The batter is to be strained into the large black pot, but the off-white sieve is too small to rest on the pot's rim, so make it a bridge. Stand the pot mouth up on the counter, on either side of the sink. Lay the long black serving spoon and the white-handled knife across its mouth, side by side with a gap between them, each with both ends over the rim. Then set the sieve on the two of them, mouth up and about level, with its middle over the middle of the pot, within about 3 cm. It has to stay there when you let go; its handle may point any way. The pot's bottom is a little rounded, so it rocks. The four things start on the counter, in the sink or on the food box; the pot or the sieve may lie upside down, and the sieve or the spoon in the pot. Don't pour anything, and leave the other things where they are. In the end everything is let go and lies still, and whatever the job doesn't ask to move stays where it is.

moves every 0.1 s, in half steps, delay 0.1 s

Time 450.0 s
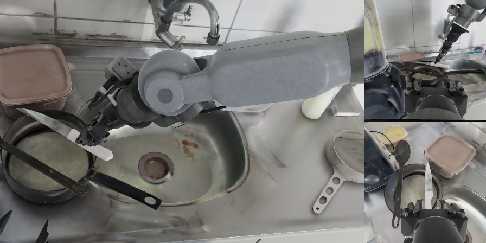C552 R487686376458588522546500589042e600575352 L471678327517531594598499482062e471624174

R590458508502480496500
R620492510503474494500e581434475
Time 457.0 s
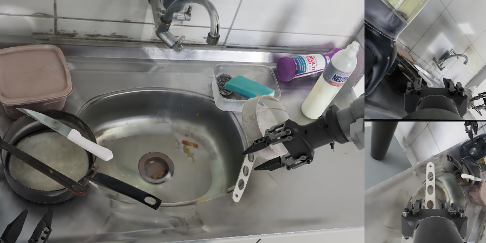C552 R568678366437578501429441538045e672569310 L476674329527500596567429481062e474634180

R376470469511484529490 L528486526489504433500
R376472469512486530490 L530484529488504435500
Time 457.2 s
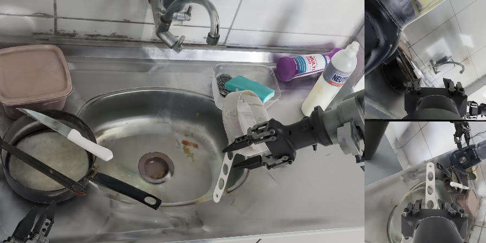C552 R556674364429570501434432531045e671571313 L478672332527496596547414483062e474637182

R374472466512484530490 L533480532485504435500
R375472464511484529490 L535476533483506433500
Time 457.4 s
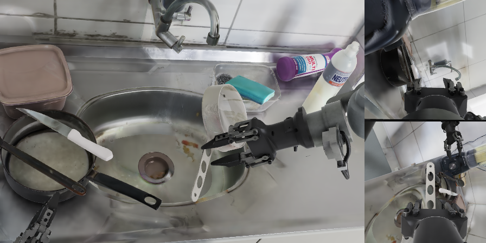C552 R544670362421562502440424525045e668573318 L481671335527495596525404488062e475640183

R374472466512484527490 L537472533483508436500e475512518
R375472464512484527490 L536474532485508437500e459506517
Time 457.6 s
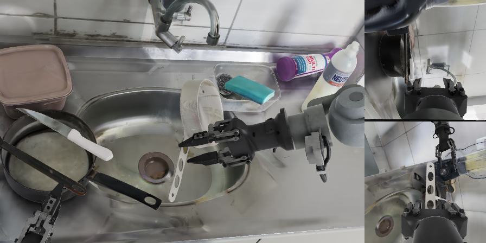C552 R531667359415553501448417518045e664575323 L484669338527495596500400494062e475642185

R382474466511484526490 L553474532487508449500
R389476470511484526490 L564474536488506459500
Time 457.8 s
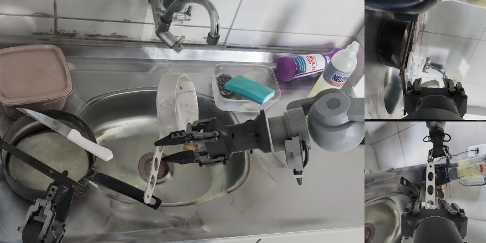C552 R519663357411545499455411512045e658577329 L487667341528494596479402501062e472643187

R414484477508488520490 L561470530495504477500e492516518
R437492480504492513490 L553472524502502493500e490512515
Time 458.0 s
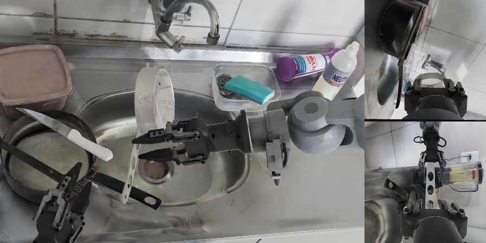C552 R509660354407537496463407507045e653580334 L493665345529495596467406505062e473645188

R469496488503496506490 L534484512
R487498493 L515492505
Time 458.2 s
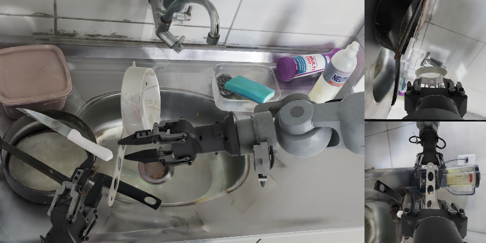C552 R504660353406534495466406505045e650582337 L498663346530494595465406505062e471646190

hold
hold
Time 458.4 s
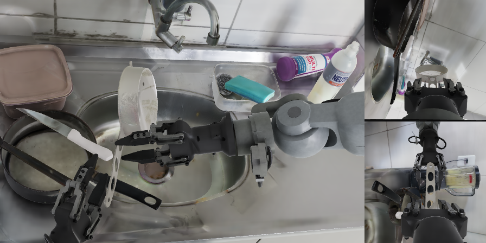C552 R504660353406533495466406504045e649582338 L499662347530493595465406504062e472646190

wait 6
L511494497
L526488495
L534486492500500500500
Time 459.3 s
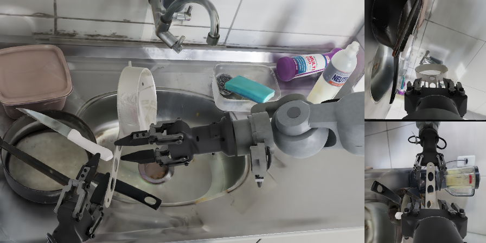C552 R503660353406533494466406504045e649582338 L500661347530493595466406504062e472646190

L536488491500502503500
L521492493499502501460e496494496
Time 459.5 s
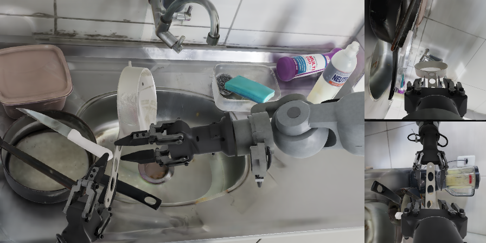C552 R503660353406533494466406504045e649582338 L503660346530493595466406504062e474646189

L507498496500500500460
L500502497500500500460
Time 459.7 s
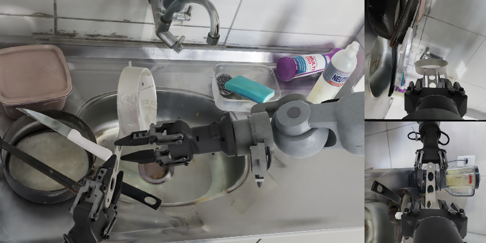C552 R503660353406533494467406504045e649582338 L505659346530493595467406504045e474646189

L500502497500500500463
L501502499499500499463
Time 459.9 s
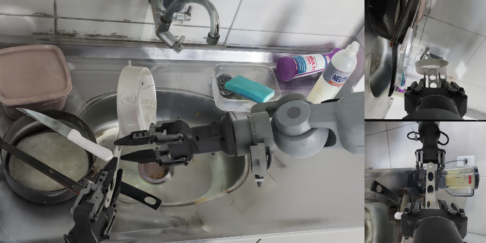C552 R503659353406533494467406504045e649582338 L505659346530493595467406504037e474646189

L501502499499500499463
L501500499
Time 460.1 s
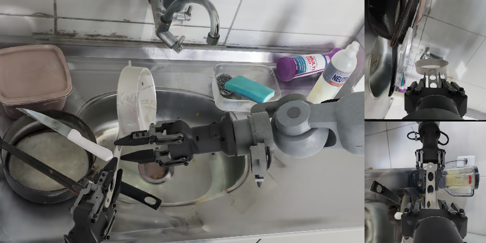C552 R503659352406533494467406504045e649582338 L505659346530494595467406504037e474645189

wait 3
R500500500500500500518
R501500501500500500518
